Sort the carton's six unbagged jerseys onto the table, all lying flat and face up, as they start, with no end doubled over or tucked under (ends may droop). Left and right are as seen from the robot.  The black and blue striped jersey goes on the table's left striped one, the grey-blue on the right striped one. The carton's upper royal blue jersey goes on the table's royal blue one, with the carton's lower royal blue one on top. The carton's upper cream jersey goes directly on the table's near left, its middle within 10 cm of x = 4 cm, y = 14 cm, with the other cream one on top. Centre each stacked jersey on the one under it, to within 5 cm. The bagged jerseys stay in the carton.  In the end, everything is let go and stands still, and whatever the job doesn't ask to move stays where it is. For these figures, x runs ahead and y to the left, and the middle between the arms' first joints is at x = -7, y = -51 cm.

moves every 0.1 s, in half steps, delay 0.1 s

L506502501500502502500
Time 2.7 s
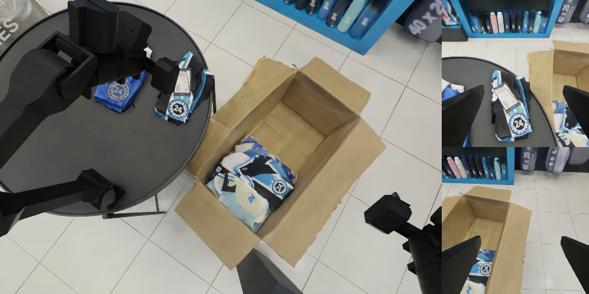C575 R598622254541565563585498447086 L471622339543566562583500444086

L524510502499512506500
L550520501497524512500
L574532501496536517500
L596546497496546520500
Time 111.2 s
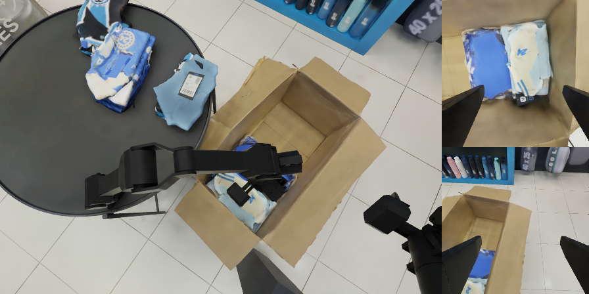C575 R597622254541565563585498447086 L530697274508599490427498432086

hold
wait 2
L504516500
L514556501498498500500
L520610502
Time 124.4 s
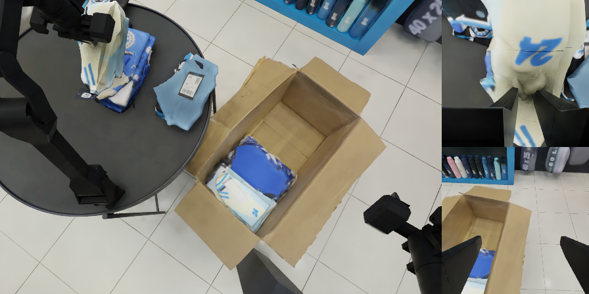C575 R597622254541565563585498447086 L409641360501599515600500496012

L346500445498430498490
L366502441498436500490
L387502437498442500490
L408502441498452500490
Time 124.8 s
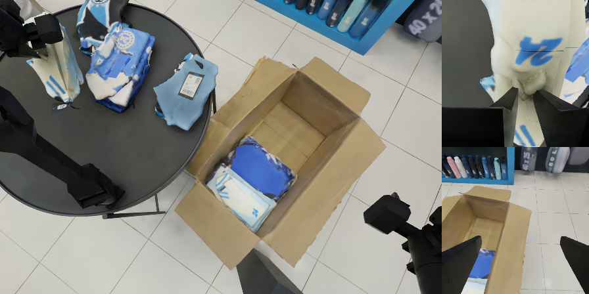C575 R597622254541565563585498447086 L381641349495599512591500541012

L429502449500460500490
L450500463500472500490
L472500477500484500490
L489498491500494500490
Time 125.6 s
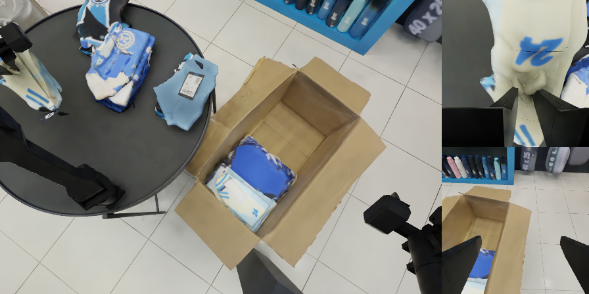C575 R597622254541565563585498447086 L370641340492599510580500560012

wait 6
L498512502
L497540506
L495576507
L496598504
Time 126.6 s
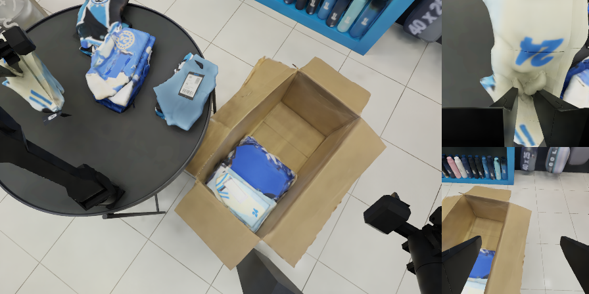C575 R597622254541565563585498447086 L369649341492599510580500560012

L502604498
L505592491
L505562491
L502526496
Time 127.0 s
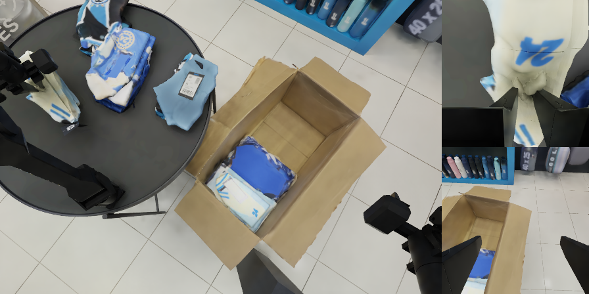C575 R597622254541565563585498447086 L370667340493599509580500560012

hold
hold
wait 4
L498512498
L498522496
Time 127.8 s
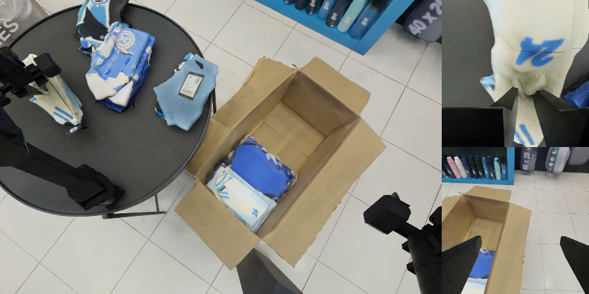C575 R597622254541565563585498447086 L370668340492599510580500560012

L495530494
L498522496
L489514491
L485512485
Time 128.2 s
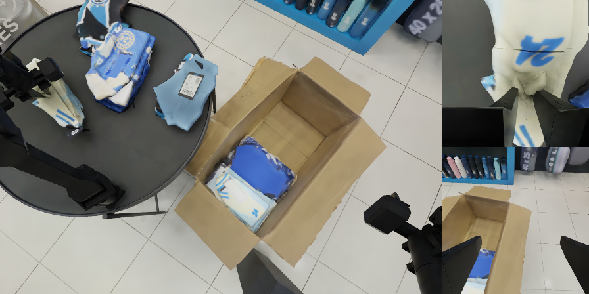C575 R597622254541565563585498447086 L369671339492599510580500560012

L478512480
L480512482
L482514484
L483514486
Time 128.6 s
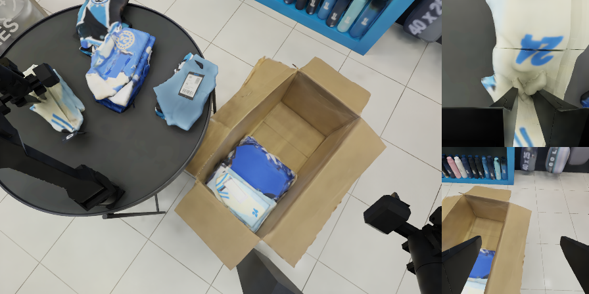C575 R597622254541565563585498447086 L365674335492599510580500560012

L482516484
L484516483
L487512487
L489512491
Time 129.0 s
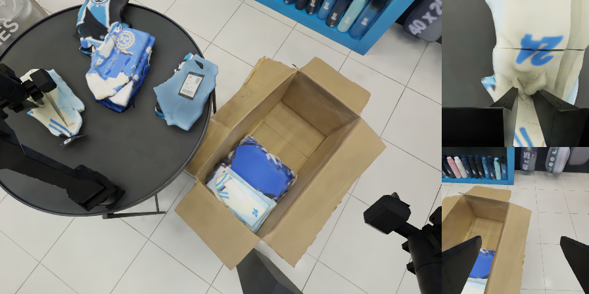C575 R597622254541565563585498447086 L362676332492599510580500560012

L491512491
L491514491
L493514493
L493512495
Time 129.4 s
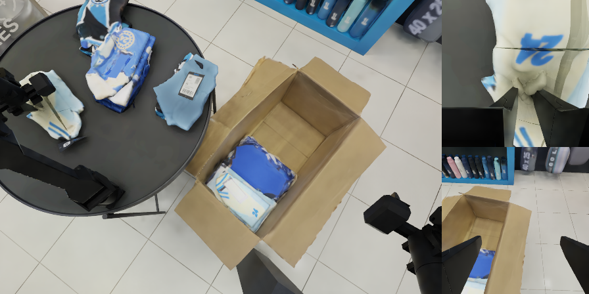C575 R597622254541565563585498447086 L360678331493599510580500560012

L493510495
L493510493
L495510494
L498508496
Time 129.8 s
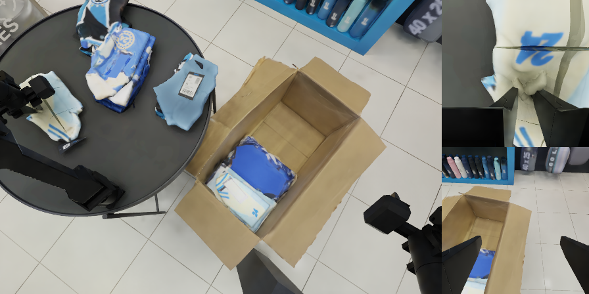C575 R597622254541565563585498447086 L359680330493599510580500560012

L498508496
L496508496
L498510496
L496508496
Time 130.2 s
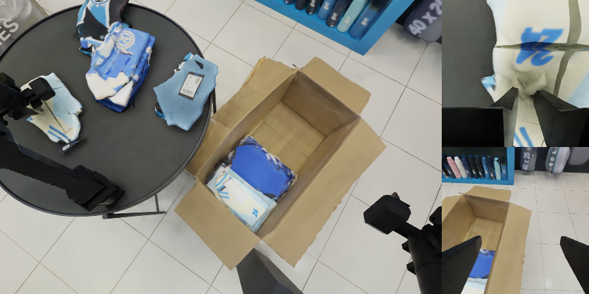C575 R597622254541565563585498447086 L358681329493599510580500560012

L498510496
L498512496
L498510496
L498510496
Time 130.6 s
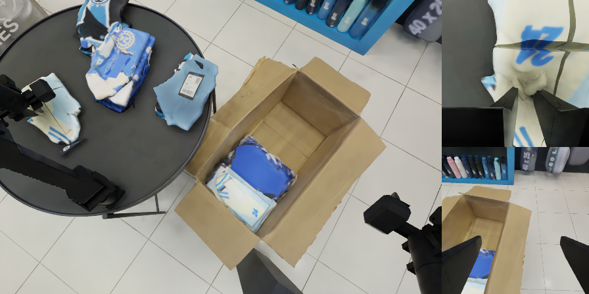C575 R597622254541565563585498447086 L358683329493599510580500560012

L498508496
L500506498
L500504498
hold
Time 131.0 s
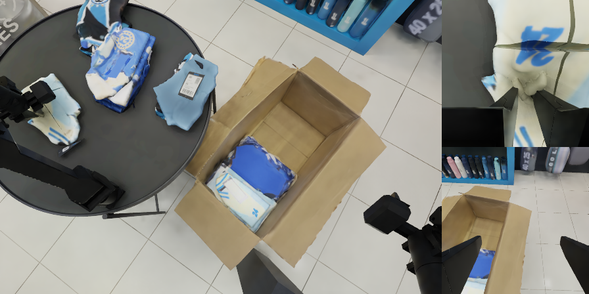C575 R597622254541565563585498447086 L357684328493599510580500560012

hold
L500504500
L500508500
L500510500
L500512500
L502512498
L502512498
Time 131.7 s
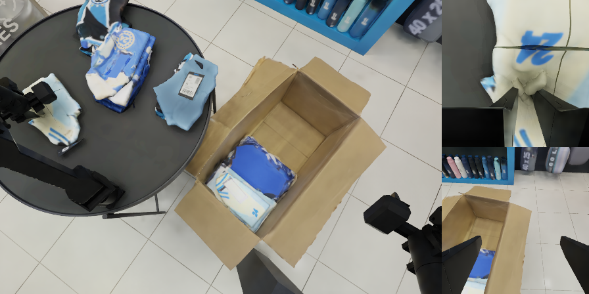C575 R597622254541565563585498447086 L357686329492599511580500560012

L500500500
L500500500
hold
hold
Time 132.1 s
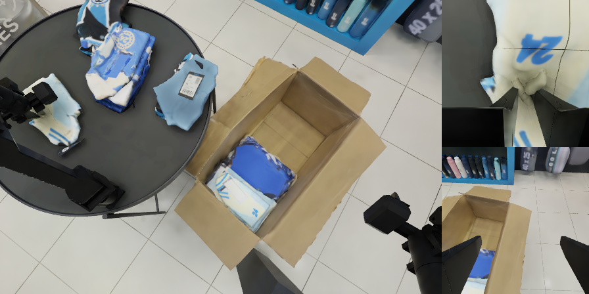C575 R597622254541565563585498447086 L357686329493599510580500560012

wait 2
L500502500500500500518
L500502500500500500518
L500502498500500500516
hold
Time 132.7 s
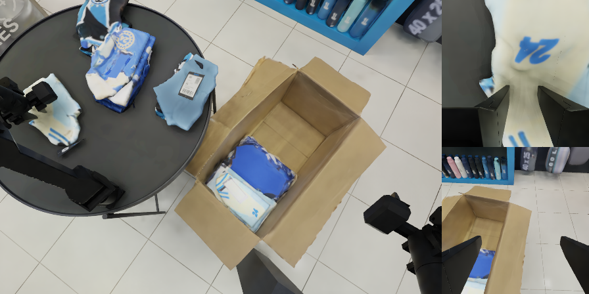C575 R597622254541565563585498447086 L357686329493599511580499560030

hold
hold
L502480500
L504458504
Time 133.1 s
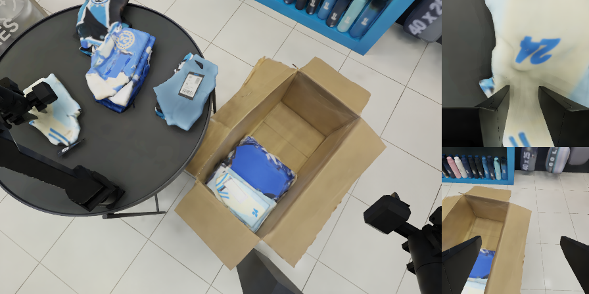C575 R597622254541565563585498447086 L357685329493599511580499560029

L520428518502510502508
L535412531504520502508
L555408545504530502516
L565412552504534500511
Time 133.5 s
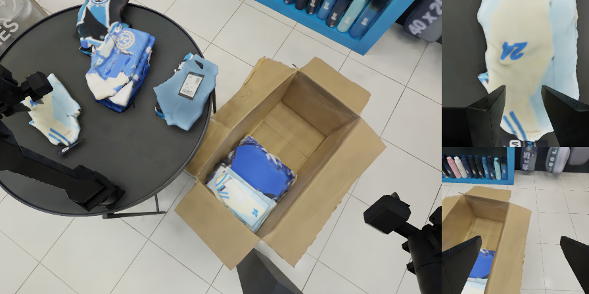C575 R597622254541565563585498447086 L363670333494599512586499551043

L572414557504536500518
L572416555504536500510
L572414553504536502517
L572414555506538501510
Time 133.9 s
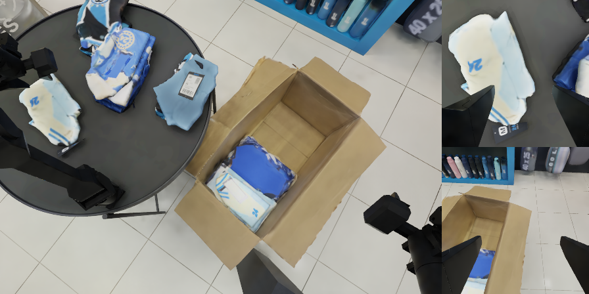C575 R597622254541565563585498447086 L376656343498599515595498530065

L565424550506534499515
L557432545504530500508
L541450532502520500508
L528464521502514500500
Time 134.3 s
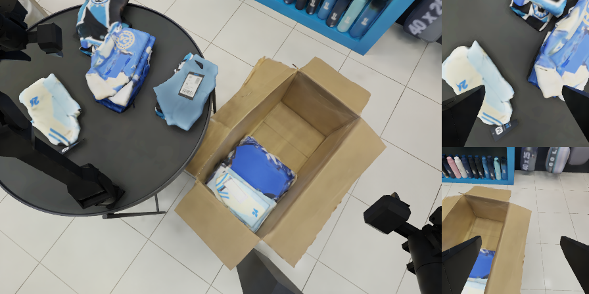C575 R597622254541565563585498447086 L389641354502598517600497506084

L513482511502506500500
L505492506
hold
hold
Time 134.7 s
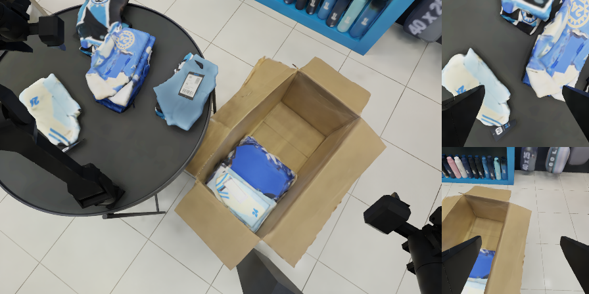C575 R597622254541565563585498447086 L391639355503598518600496504085

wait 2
L504500502500502500500
L519506510500508500500
L540512520500518500500
L565522530500528498500
L588528534498536496500
L610534535498544496500
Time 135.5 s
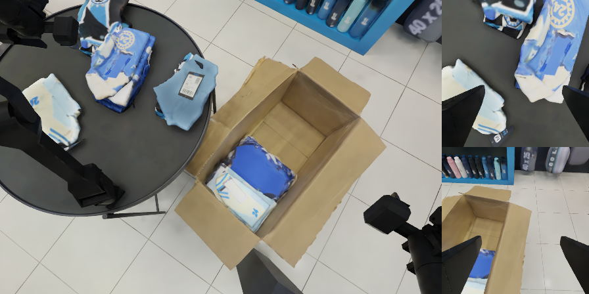C575 R597622254541565563585498447086 L403643360507598517599495487085

L632540531496552496500
L649546526496558496500
L666552512496562496500
L681556496496566496500
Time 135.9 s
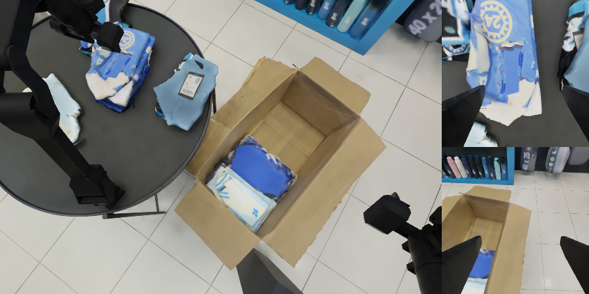C575 R597622254541565563585498447086 L432652365515598510586492450085

L692558475496570496500
L695560455496572496500
L694562431496574496500
L690564409496576496500
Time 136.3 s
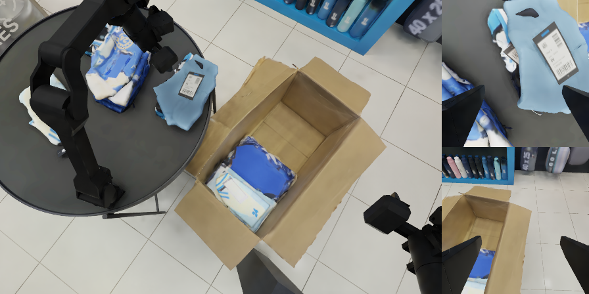C575 R597622254541565563585498447086 L470664356520598498551488415085

L682566386494576497500
L668564367494574497500
L652564350494572497500
L631562342494570497500
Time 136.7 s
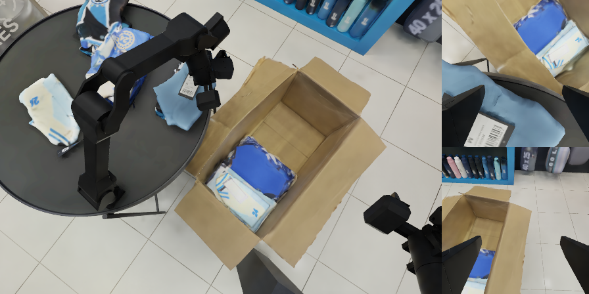C575 R597622254541565563585498447086 L504676331518597484502483401085

L609560337494568499500
L586556337494564499500
L567552341494558499500
L548546351494552499500
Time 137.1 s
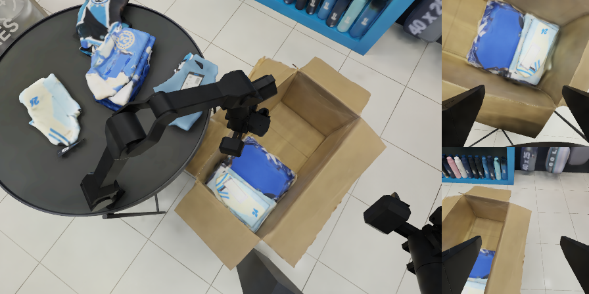C575 R597622254541565563585498447086 L522688298510596473459479411085

L533540366494546499500
L521534385496540498500
L511528406496532500500
L504522433498522500500
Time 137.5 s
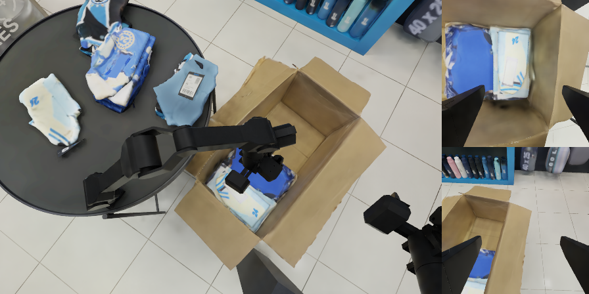C575 R597622254541565563585498447086 L527695275502595468435477427085

L502512462498512500500
L501504486
hold
hold
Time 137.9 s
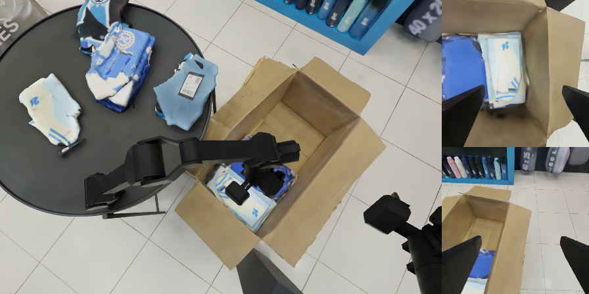C575 R597622254541565563585498447086 L527696270500594467432476431085

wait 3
L504516500
L516554502
L525606506
L527650505
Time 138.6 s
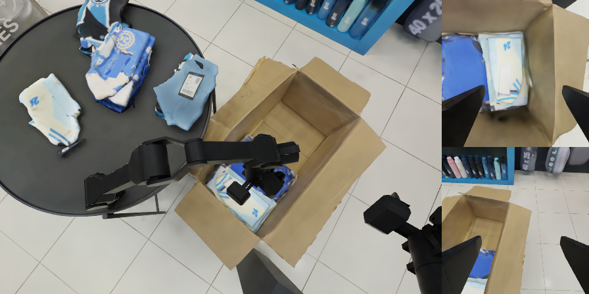C575 R597622254541565563585498447086 L529703270500594467432476431085

L518680502
L506694499
L490692497
L477670494
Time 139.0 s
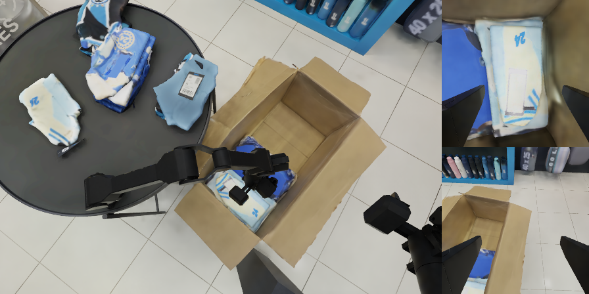C575 R597622254541565563585498447086 L529744270500594467432476431085

L473634493
L481582496
L492532499
L500506500
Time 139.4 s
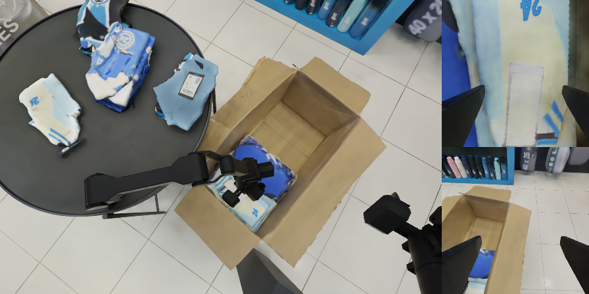C575 R597622254541565563585498447086 L524763269500594467431476431085

hold
hold
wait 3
L498502500502500500476
L498506500502500500476
